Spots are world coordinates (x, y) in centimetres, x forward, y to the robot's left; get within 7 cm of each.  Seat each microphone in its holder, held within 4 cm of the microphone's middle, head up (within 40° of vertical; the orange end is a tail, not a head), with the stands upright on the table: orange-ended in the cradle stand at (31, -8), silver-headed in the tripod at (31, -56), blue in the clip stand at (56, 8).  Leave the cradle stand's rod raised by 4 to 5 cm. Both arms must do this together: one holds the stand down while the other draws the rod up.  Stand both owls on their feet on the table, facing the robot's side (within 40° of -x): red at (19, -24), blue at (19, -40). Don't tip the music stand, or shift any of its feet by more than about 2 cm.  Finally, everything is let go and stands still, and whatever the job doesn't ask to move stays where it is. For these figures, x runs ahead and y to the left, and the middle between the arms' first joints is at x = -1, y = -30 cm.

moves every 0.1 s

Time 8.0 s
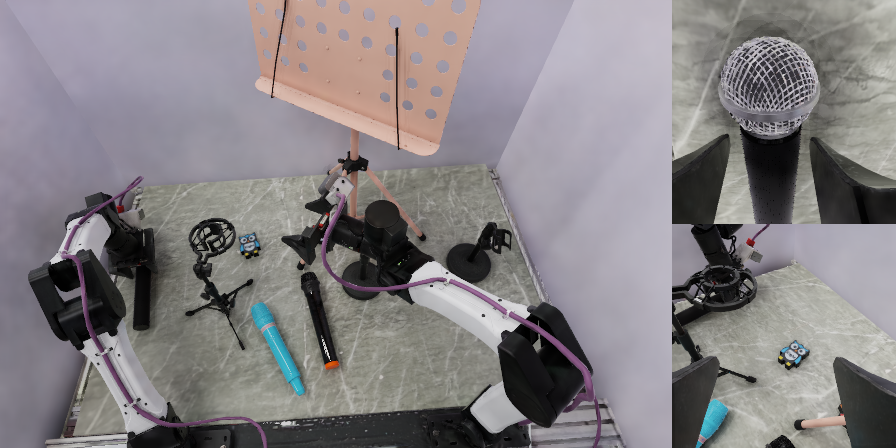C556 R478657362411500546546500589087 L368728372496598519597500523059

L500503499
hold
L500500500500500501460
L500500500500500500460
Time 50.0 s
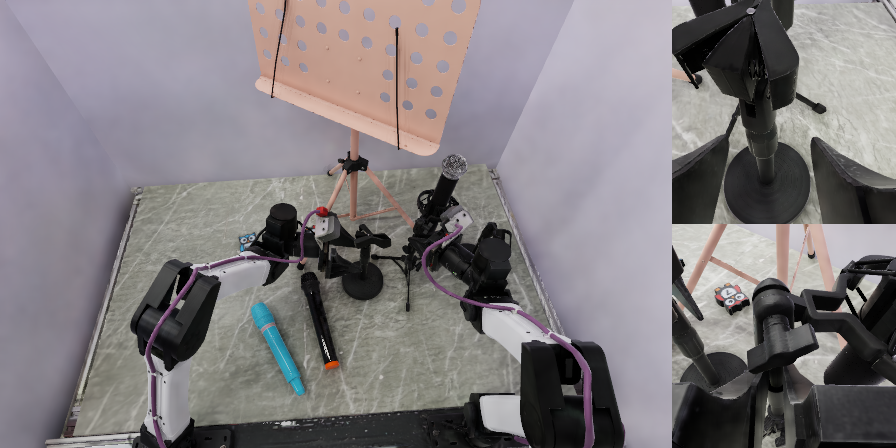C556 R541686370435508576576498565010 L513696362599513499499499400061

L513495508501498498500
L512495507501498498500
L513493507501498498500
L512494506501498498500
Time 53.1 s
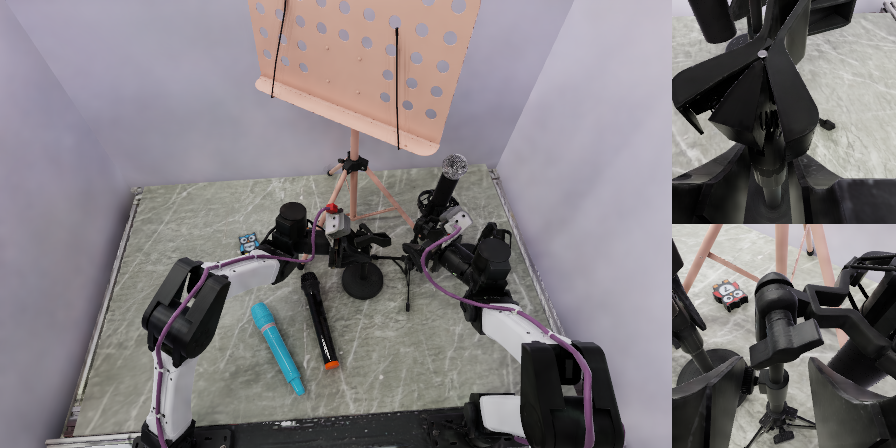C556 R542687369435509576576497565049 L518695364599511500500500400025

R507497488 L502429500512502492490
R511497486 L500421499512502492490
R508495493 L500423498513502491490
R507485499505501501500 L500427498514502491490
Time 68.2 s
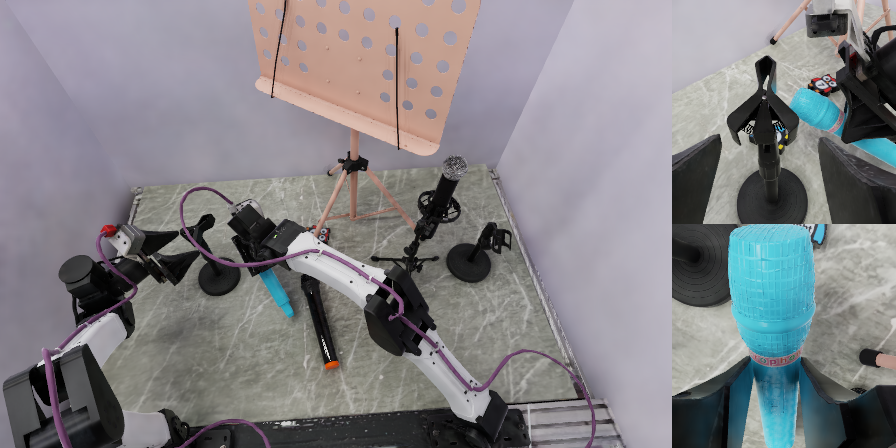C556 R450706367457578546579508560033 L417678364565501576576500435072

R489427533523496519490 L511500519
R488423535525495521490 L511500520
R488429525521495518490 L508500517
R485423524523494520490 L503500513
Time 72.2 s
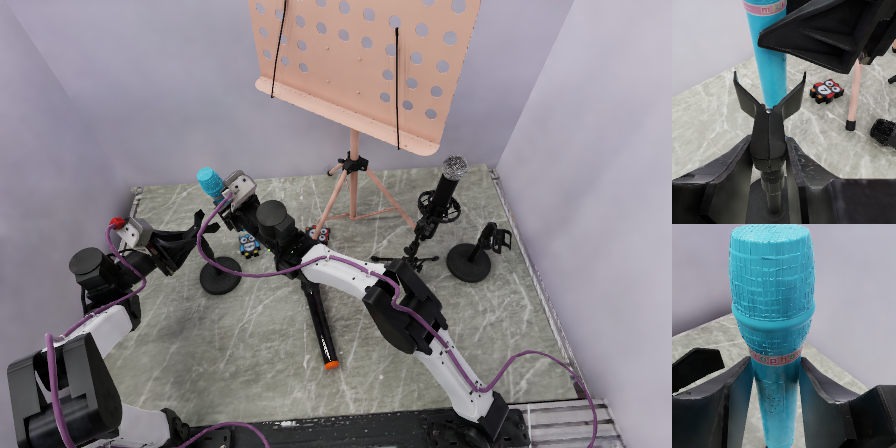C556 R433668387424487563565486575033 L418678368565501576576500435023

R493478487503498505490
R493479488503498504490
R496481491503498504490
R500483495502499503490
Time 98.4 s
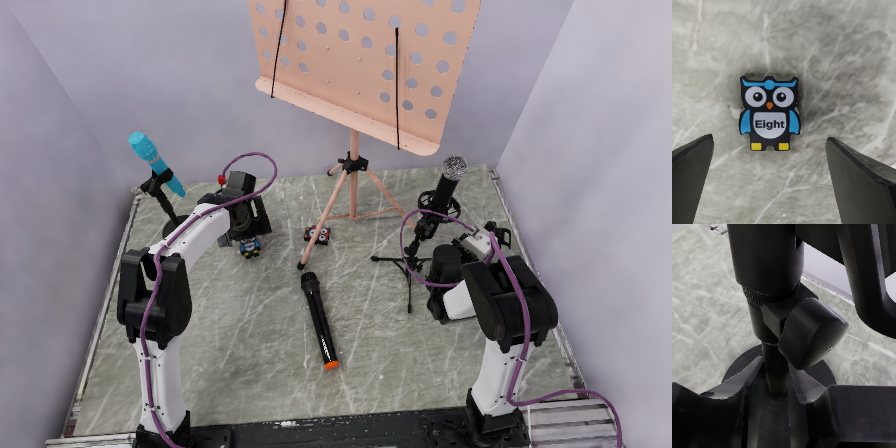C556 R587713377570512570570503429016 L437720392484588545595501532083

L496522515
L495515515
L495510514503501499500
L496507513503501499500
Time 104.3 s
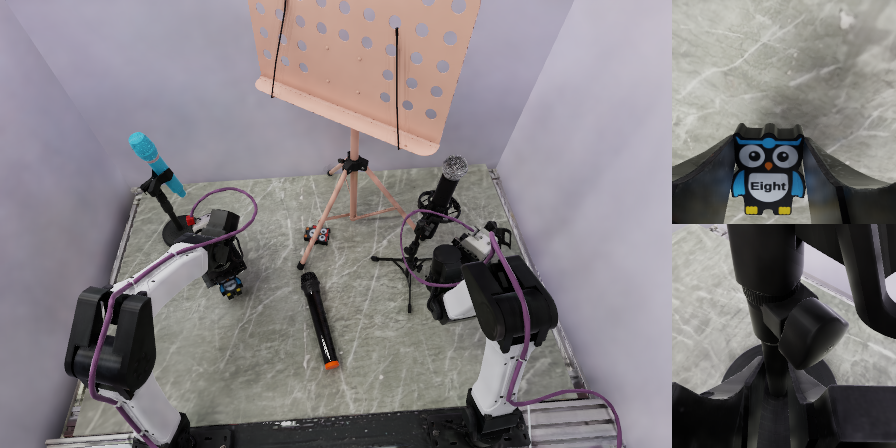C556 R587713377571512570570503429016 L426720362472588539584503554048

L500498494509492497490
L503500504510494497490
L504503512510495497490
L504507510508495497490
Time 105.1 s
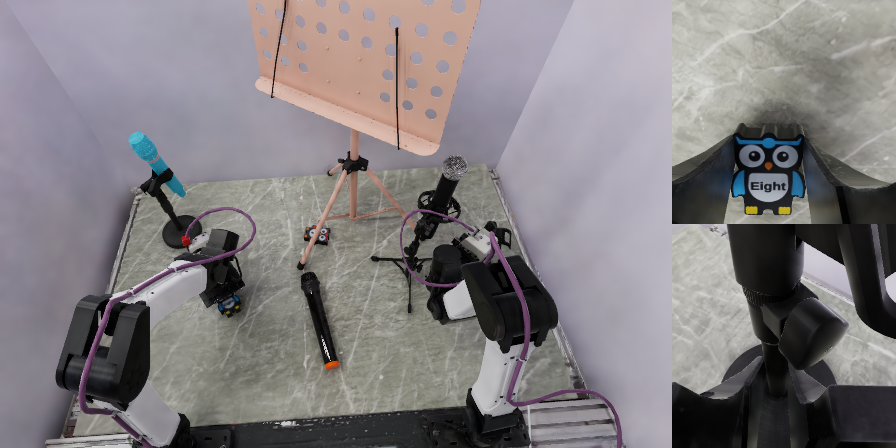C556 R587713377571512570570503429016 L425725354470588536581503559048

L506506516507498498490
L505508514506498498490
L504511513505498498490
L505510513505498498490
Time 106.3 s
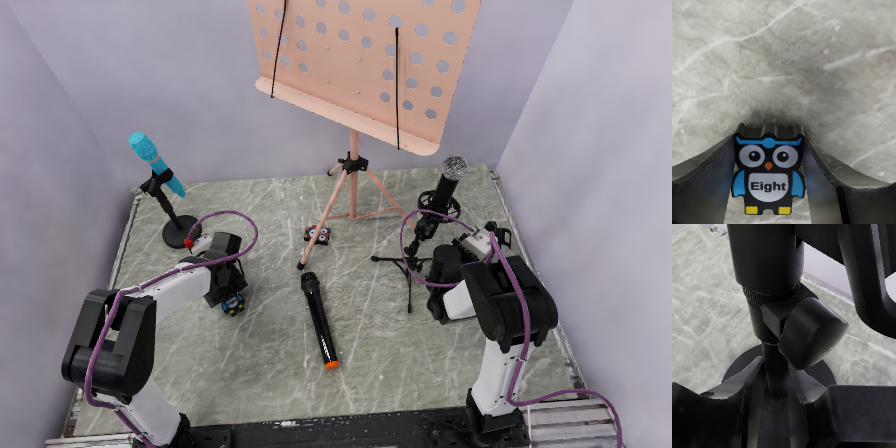C556 R587713377571512570570503429016 L425729356470587539580500560048

L502498505
L501498503
L501498502
L501498502
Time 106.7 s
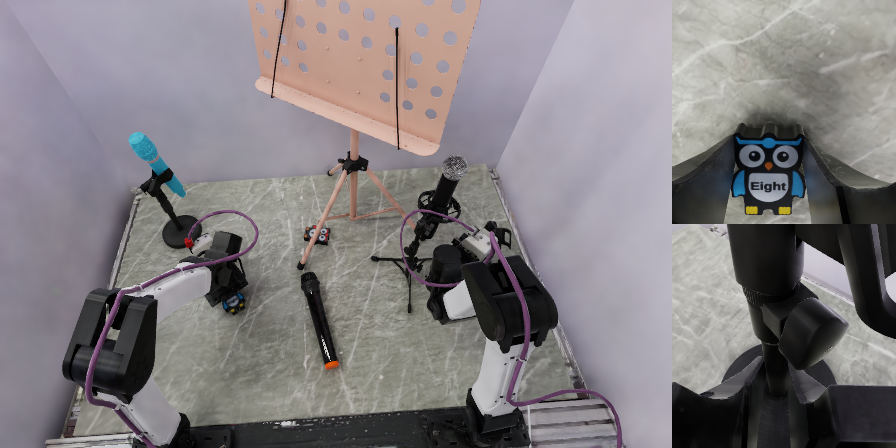C556 R587713377571512570570503429016 L426729357470587540580500561048

L500498502
L500498501
hold
hold
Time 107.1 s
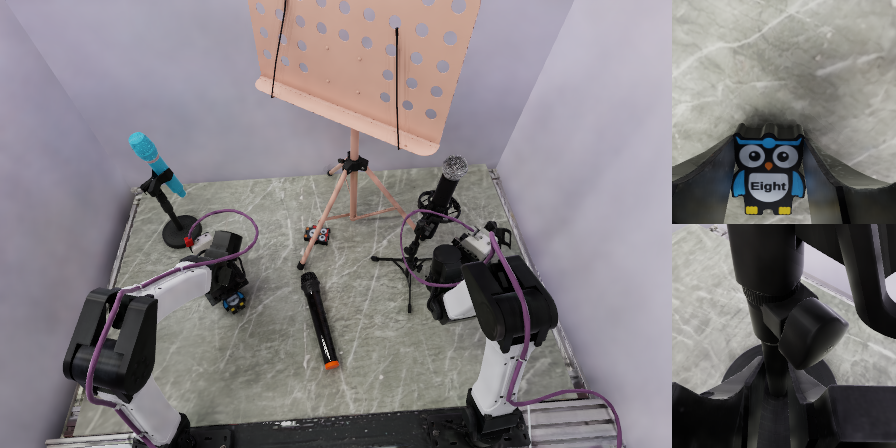C556 R587713377571512570570503429016 L426729358470587540580499561048

hold
hold
L500499499500501500539
L500500499500501500539
L500500499500500500536
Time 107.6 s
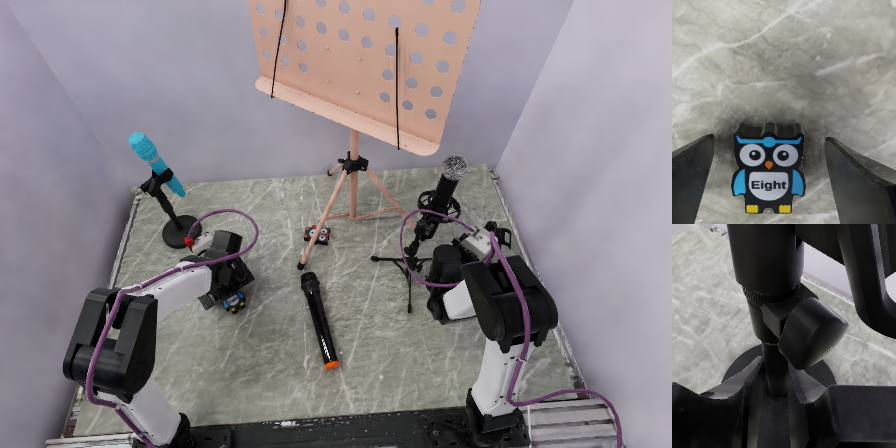C556 R587713377571512570570503429016 L426729358470587540580499561083

hold
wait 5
L500500499497501498500
L500500499494501496500
L501500498488501493500
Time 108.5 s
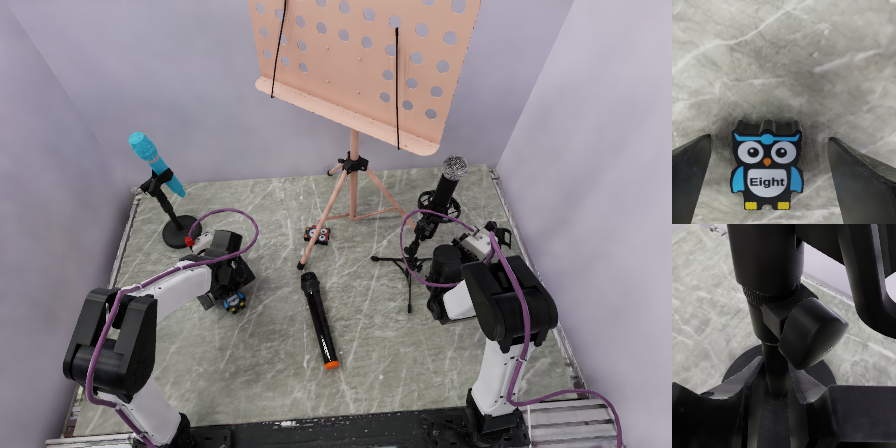C556 R587713377571512570570503429016 L427728358472588539580499560085

L501500498484502490500
L498504495479502488500
L498508488476502487500
L500510485474503486500
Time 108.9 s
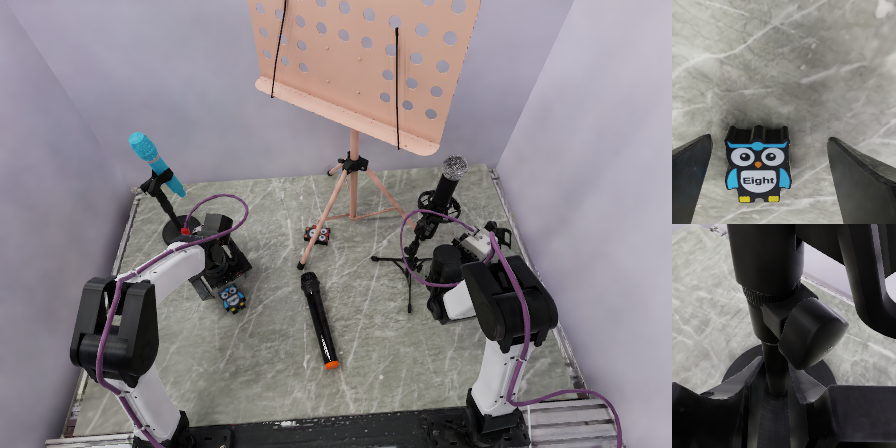C556 R587713377571512570570503429016 L426727361482594528579497561085

L502510483473504486500
L503511483473504485500
L503511482473504485500
L502510481474503485500
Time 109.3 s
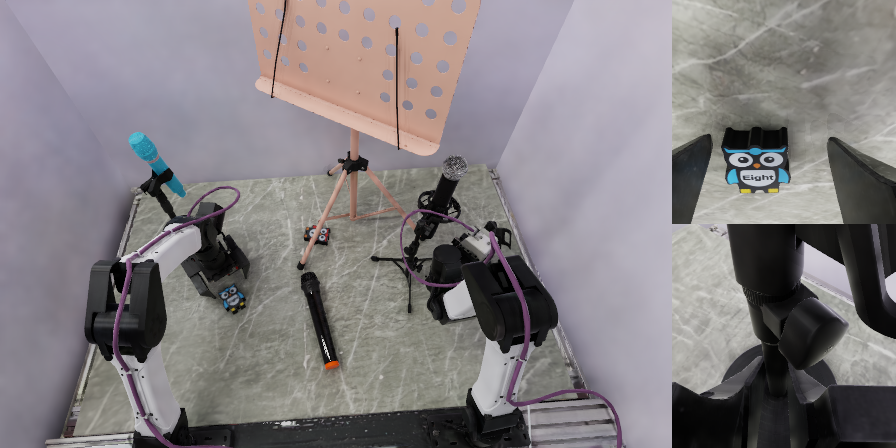C556 R587713377571512570570503429016 L426729361495599509580499560085

L502508480475503485500
L502506481478502487500
L503504481480502488500
L503503482485502491500
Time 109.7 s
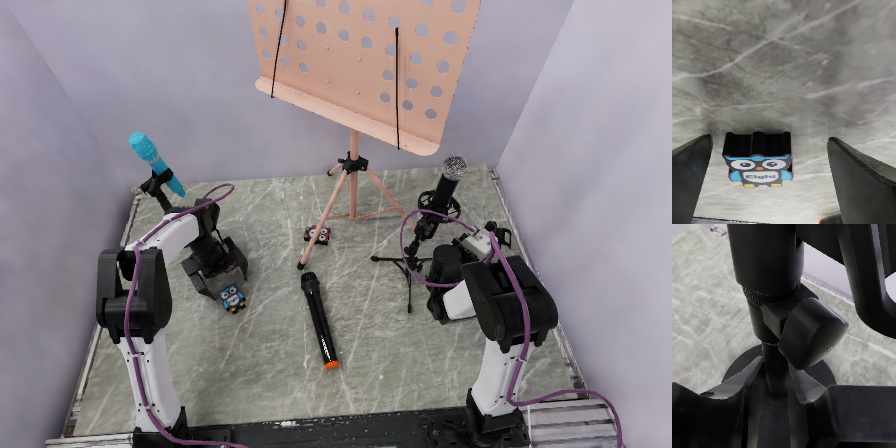C556 R587713377571512570570503429016 L426731361505600494581499559085

L502502484489502494500
L501501485492501496483
L500501489493500497483
L500501490494500497487
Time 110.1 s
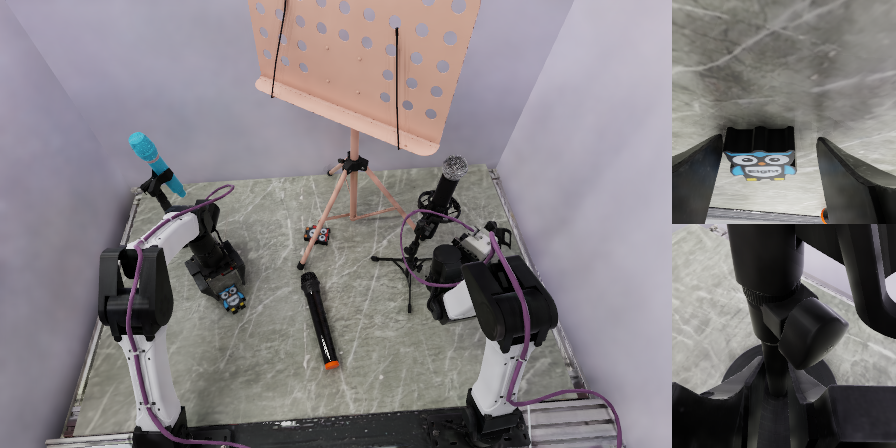C556 R587713377571512570570503429016 L427731359508599490582499558069

L500501491494500497500
L500502492495500497500
L500502495496500498500
L500501497
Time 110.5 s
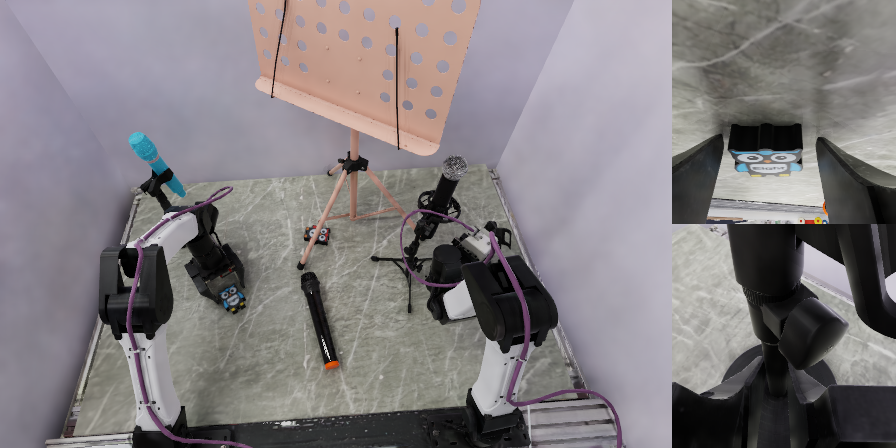C556 R587713377571512570570503429016 L427731357510598486582500558069

L500500499500500500460
L500500500501500500460
L500500501501500500460
L500500501501500501460
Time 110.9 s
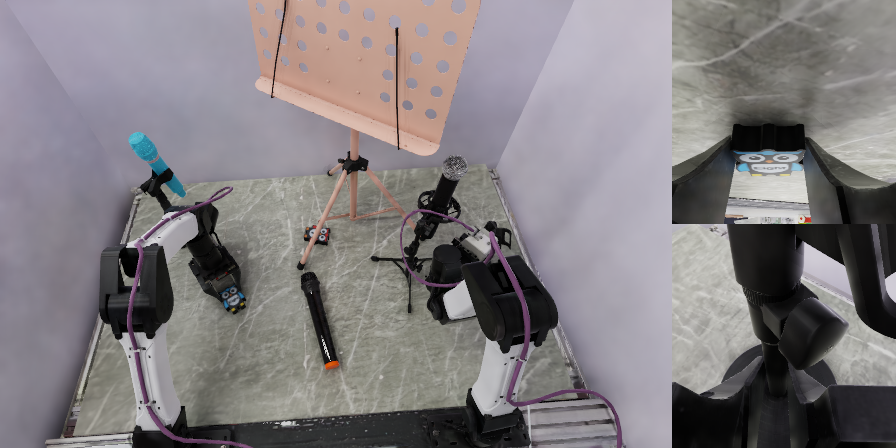C556 R587713377571512570570503429016 L427731357511598485582500558048

L500500501501500501460
L500500501501500501460
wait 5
L500493500
L500486500
L501478500
L501471500
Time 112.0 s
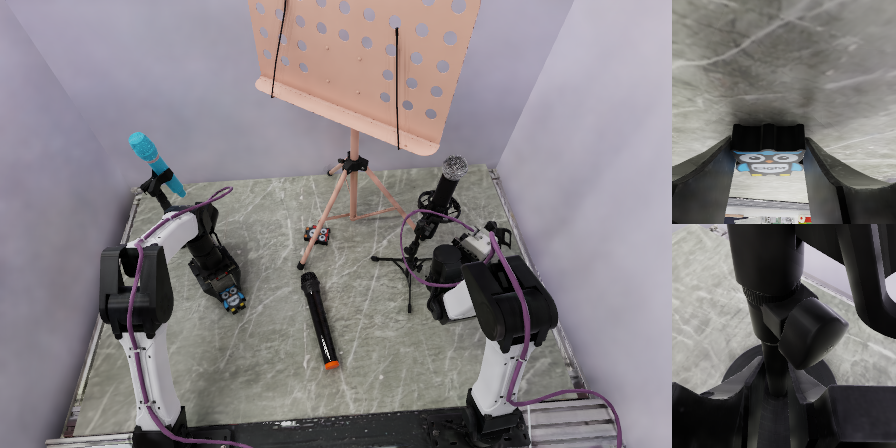C556 R587713377571512570570503429016 L427731356510598485582500558048

L508466499505502501490
L515463499509503502490
L527467496514505504490
L537474492517507505490
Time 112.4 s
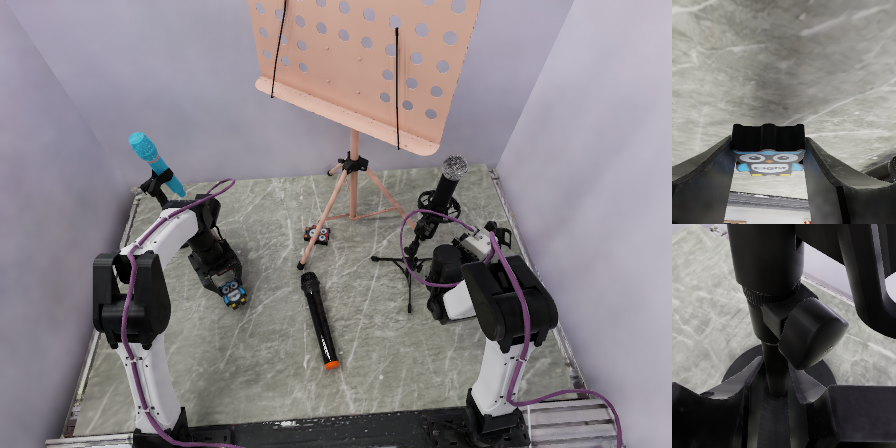C556 R587713377571512570570503429016 L431722356507599493584498554048

L543481492521508506490
L544484497524507506490
L530487505520504504490
L529485508522503504490
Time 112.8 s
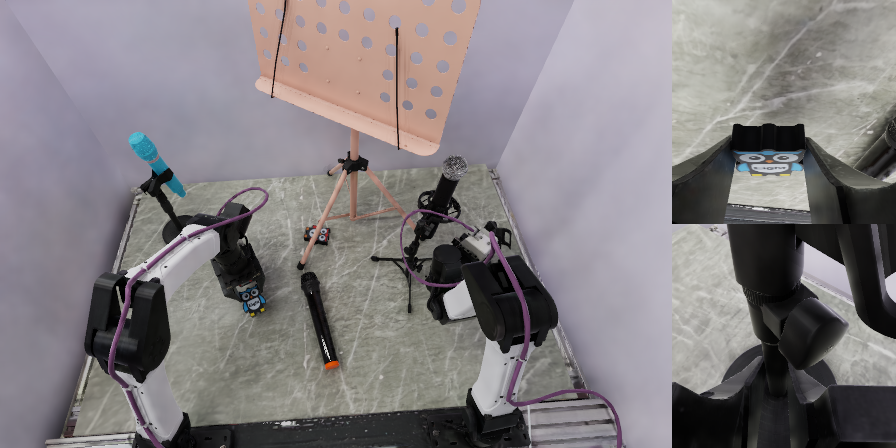C556 R587713377571512570570503429016 L445718351502600508590495543048

L531484508523503504490
L523488505518501504490
L531481503521504503490
L533479505523504502490
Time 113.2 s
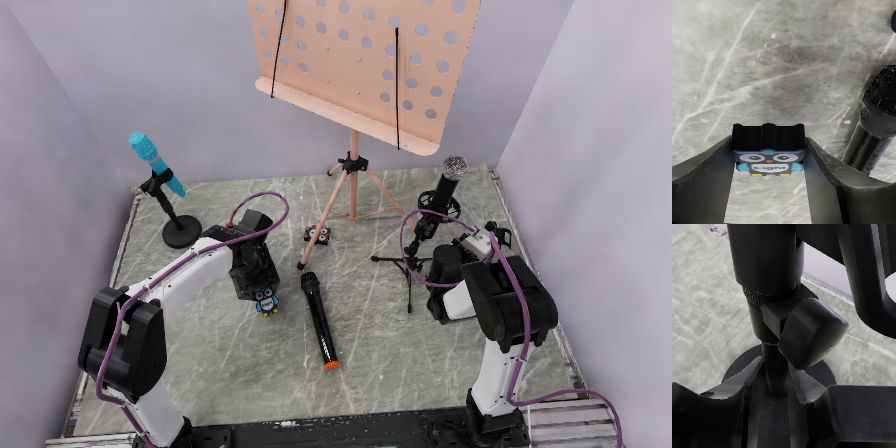C556 R587713377571512570570503429016 L454715350499597524593492536048

L523484505520502502490
L529480504522503501490
L533478505524503501490
L525482505520501501490
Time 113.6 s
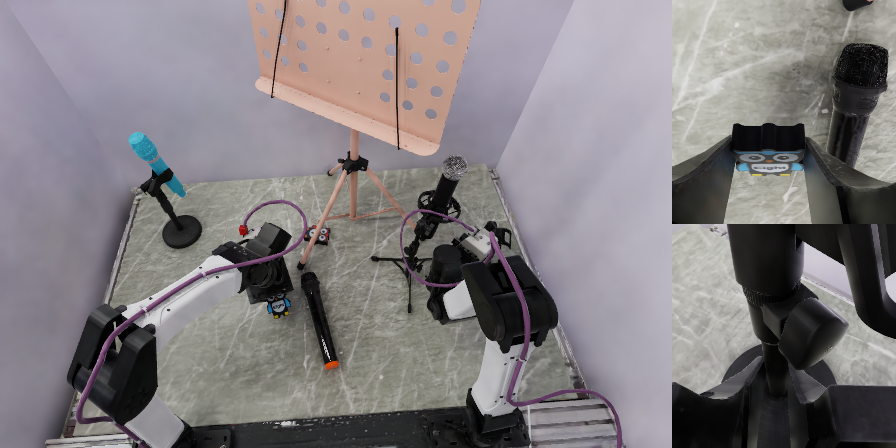C556 R587713377571512570570503429016 L462711347498592540596490528048

L530479503522503501490
L532477504525503500490
L524481505521501500490
L530478503523502500490
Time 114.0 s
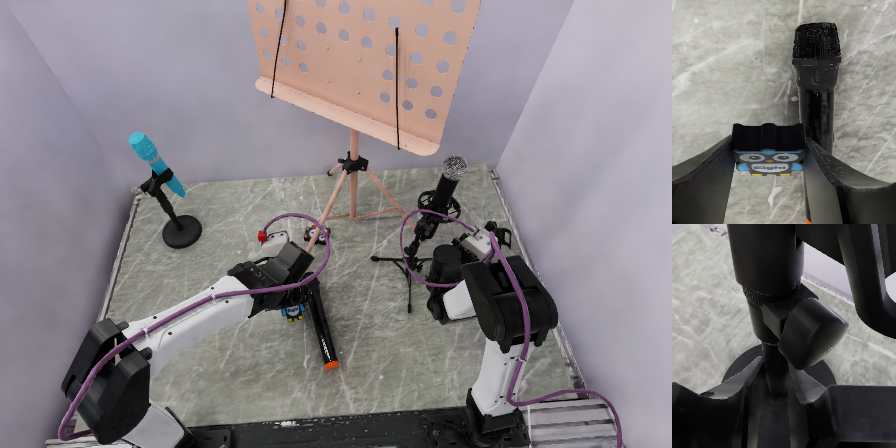C556 R587713377571512570570503429016 L472708344499584554598489518048

L534475504526502499490
L525479506522500499490
L531479502524502499490
L534477503526502498490
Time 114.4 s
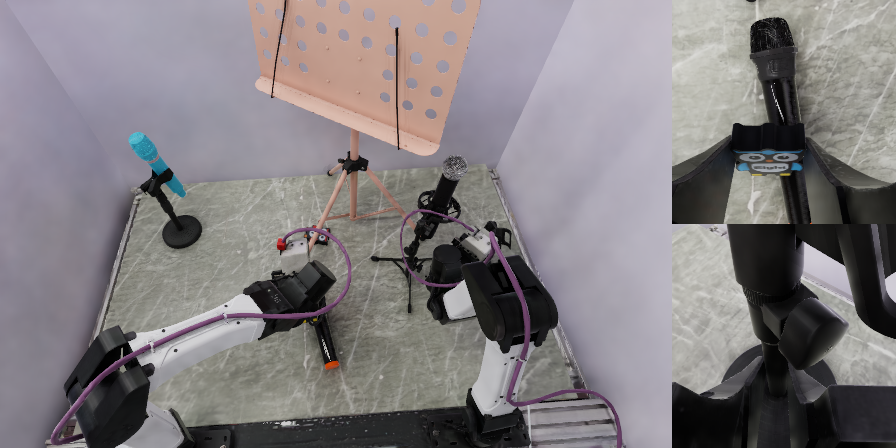C556 R587713377571512570570503429016 L481705342501574567599490510048

L539479499530502499490
L545480494531504499490
L545485494532503499490
L542493497531501500490
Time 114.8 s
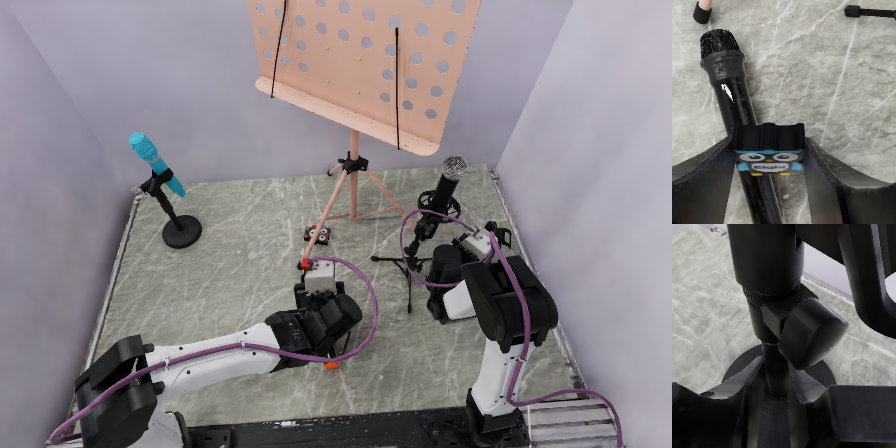C556 R587713377571512570570503429016 L494703337507556583599490498048

L539501495530500501490
L539504493530500502490
L530498496525499500490
L526498496522498498490
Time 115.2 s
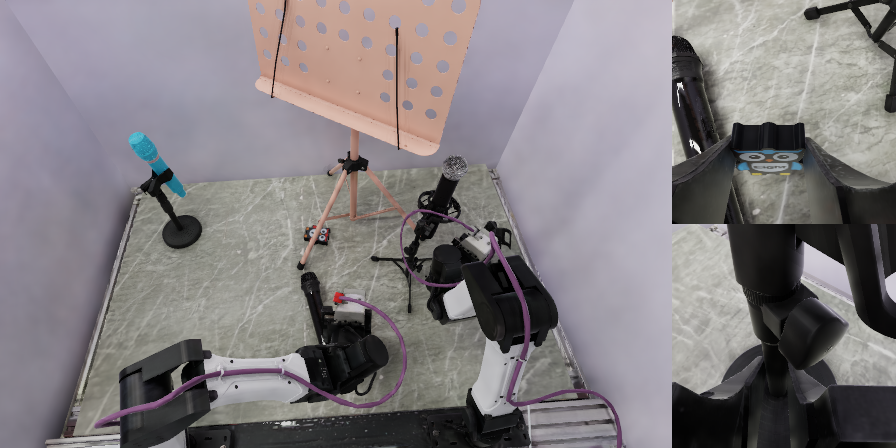C556 R587713377571512570570503429016 L506708332511537592599497490048

L522498496520496497490
L518500497517496497490
L513507496513496499490
L508508497510497498490
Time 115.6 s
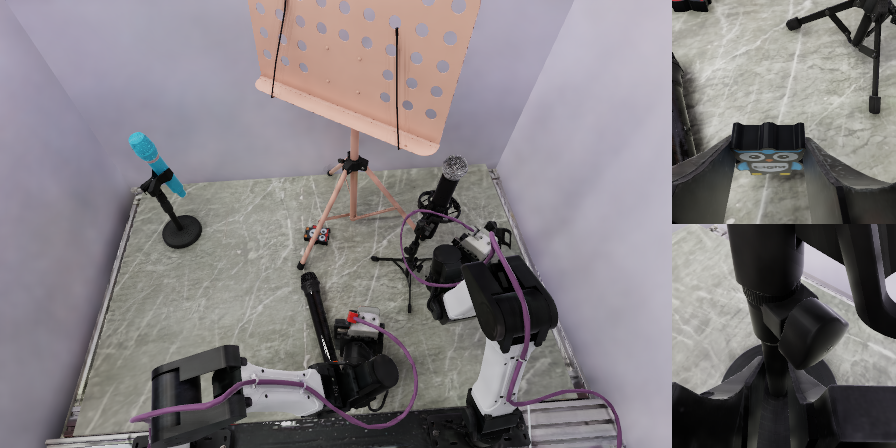C556 R587713377571512570570503429016 L511711330511525596599499489048

L506506500508496497490
L503504501506497498490
L502505501505497498490
L501505500504497498490
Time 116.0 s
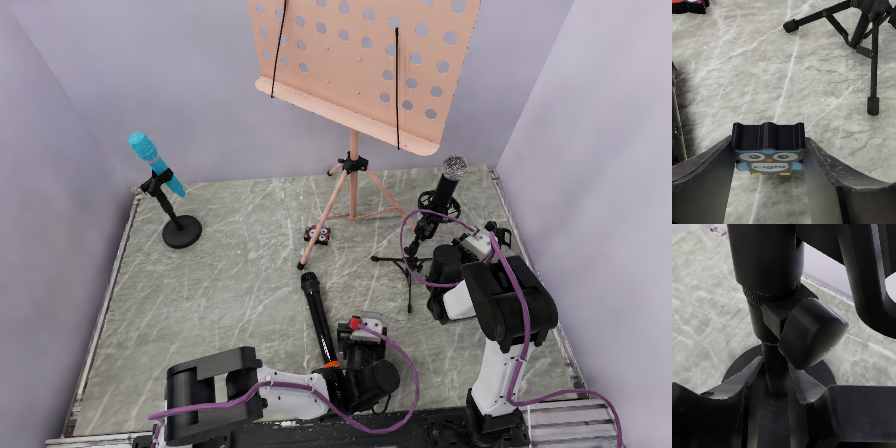C556 R587713377571512570570503429016 L512713330510521597599499490048

L500507500503497499490
L499510499503498500490
L499510499
L499509500502498499490
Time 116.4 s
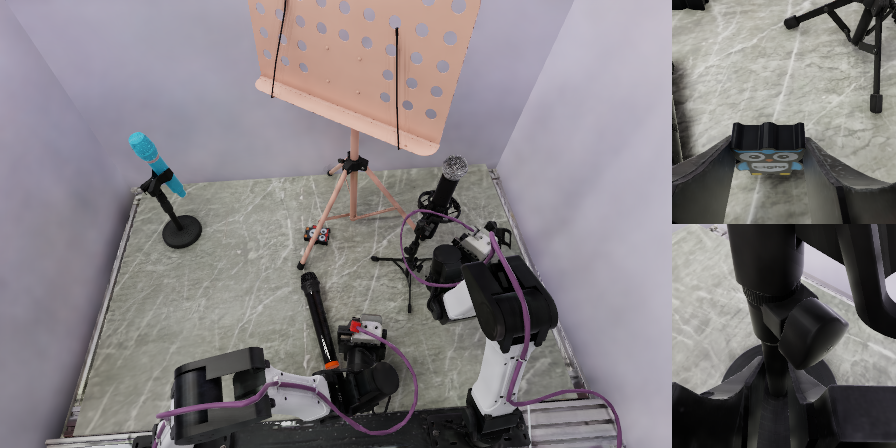C556 R587713377571512570570503429016 L512716330510521597600499490048

L500506500
L500503500
L500502500502498499490
L500501500502498498490
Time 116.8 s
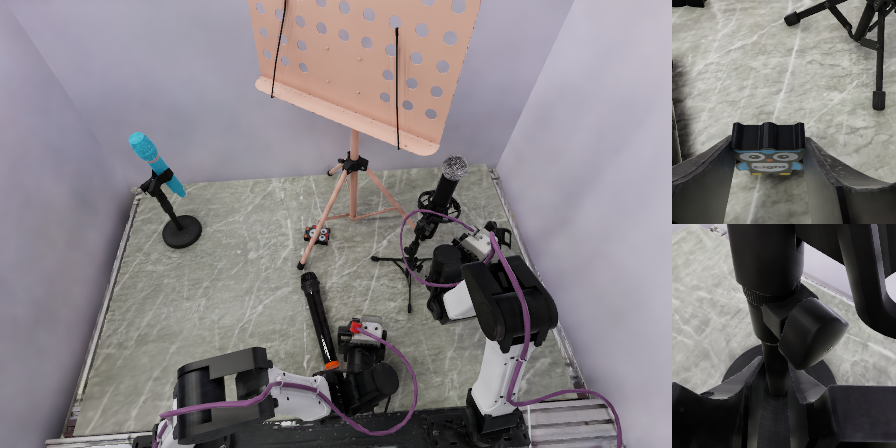C556 R587713377571512570570503429016 L512717330509520597600499491048

L500501500502498499490
hold
hold
hold
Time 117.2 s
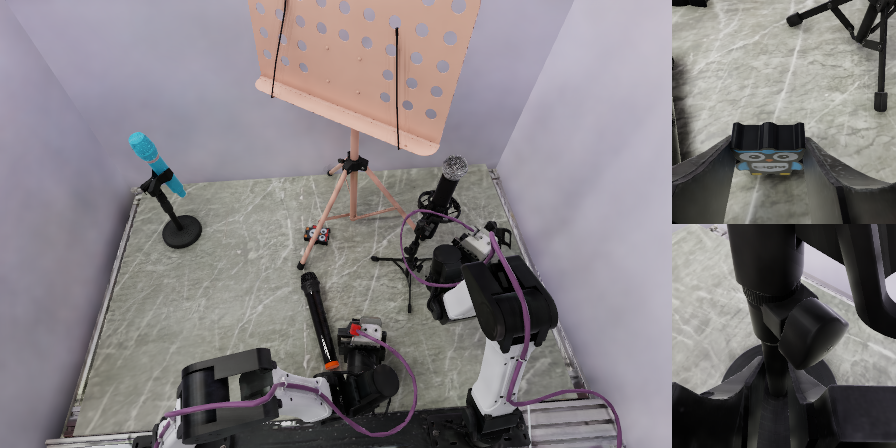C556 R587713377571512570570503429016 L512717330508519598600498492048

hold
hold
hold
hold
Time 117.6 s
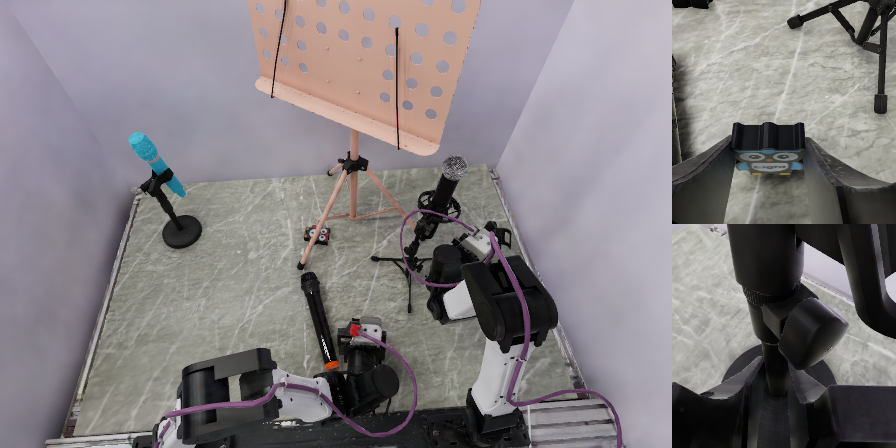C556 R587713377571512570570503429016 L512717330508519598600498492048

L501500500500500500538
L501500500500500500538
L501500500500500500536
L501500500500501500505
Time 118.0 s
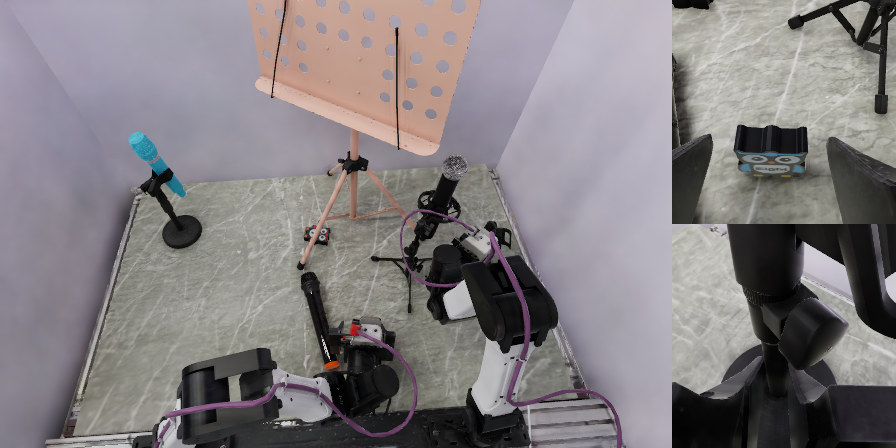C556 R587713377571512570570503429016 L512717330508518598600498493085

hold
hold
hold
hold
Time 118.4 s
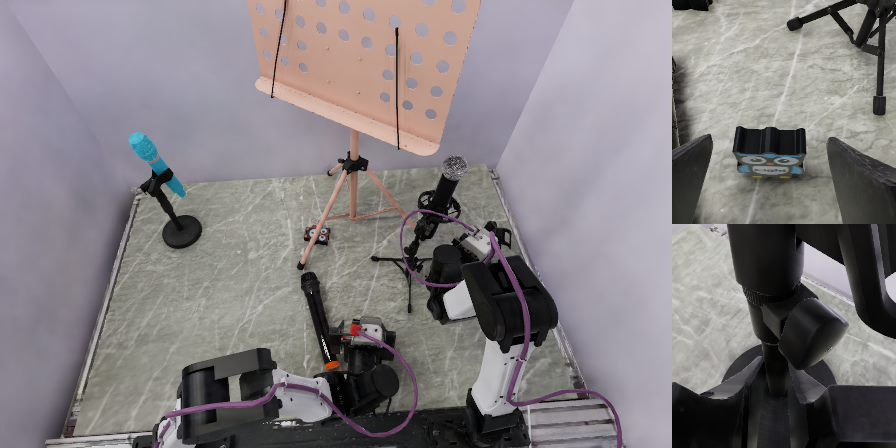C556 R587713377571512570570503429016 L512716330508518598600498492085

L500502500
L499498494
L498494488
L497491484
L495487482
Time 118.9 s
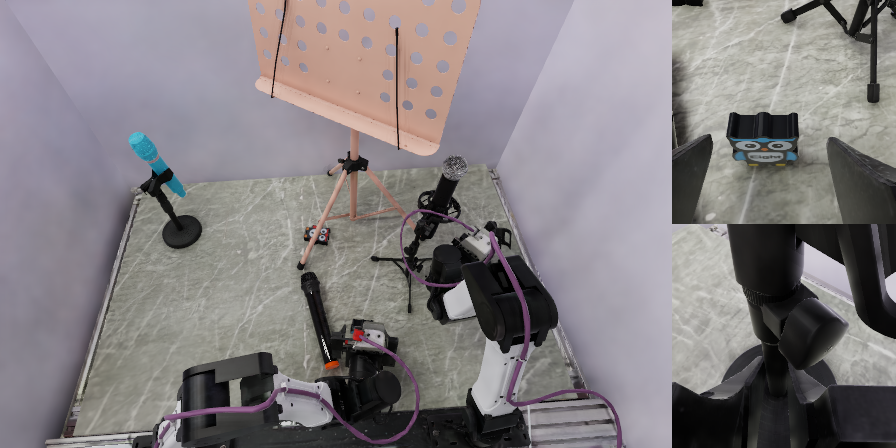C556 R587713377571512570570503429016 L513717327510519598599500490085

L492480482
L491474481500497498500
L488471484499498498500
L487470489497499499500
